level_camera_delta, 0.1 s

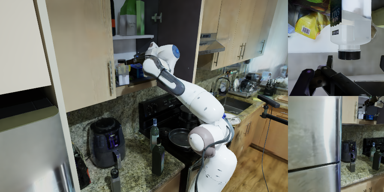R -90 208 1075, -72 29 63, -65 0 -76, 81. Camera 1019, 0 38 93, 100 0 0

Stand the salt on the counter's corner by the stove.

R495500505500500500499
